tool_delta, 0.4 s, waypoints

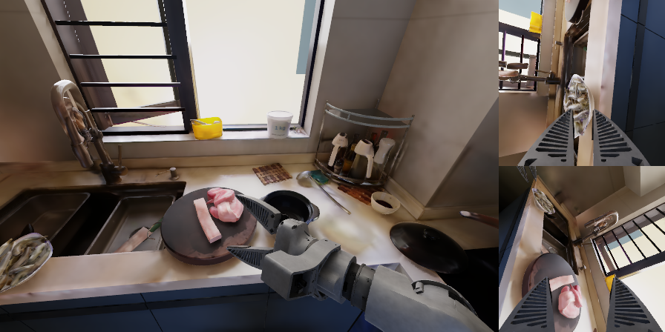R -24 353 309, -72 24 65, 15 -86 49, 109. L -620 489 185, -2 44 90, 13 89 -44, 33. Base. Camera 580, 1 54 84, 100 -1 0

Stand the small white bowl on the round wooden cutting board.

R500500500500500500501 L502482492500498500502 B500500500
